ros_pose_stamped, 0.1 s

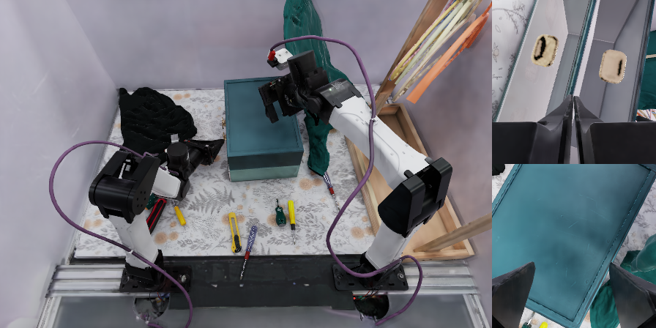R 426 -63 260, 69 37 -62, 51 -86 5, 85. L 425 132 91, 87 -43 -23, 25 -1 97, 0. Camera -129 21 853, 52 2 -85, -1 -100 -3
right_pose: {position: {x: 0.4264, y: -0.0630, z: 0.2598}, orientation: {x: -0.864, y: -0.252, z: -0.425, w: 0.093}}
right_gripper: {position: 0.0852}
left_pose: {position: {x: 0.4245, y: 0.1316, z: 0.0912}, orientation: {x: 0.643, y: 0.448, z: 0.301, w: 0.543}}
left_gripper: {position: 0.0000}

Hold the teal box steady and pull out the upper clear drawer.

left_pose: {position: {x: 0.4317, y: 0.1106, z: 0.1068}, orientation: {x: 0.625, y: 0.443, z: 0.316, w: 0.560}}
